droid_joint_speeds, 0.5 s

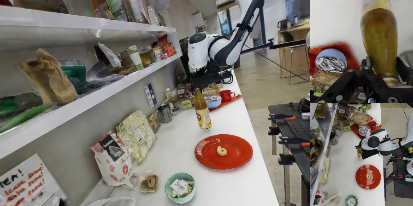R joints 18 1 -24 -138 -50 147 97, 544 -111 259, 25 -45 -86, 88 48 0, 43. Camera 346 746 537, 48 -83 -29, -87 -40 -31

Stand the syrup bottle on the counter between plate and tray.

[0.00, 0.00, 0.00, 0.00, 0.00, 0.00, 0.00, 0.97]
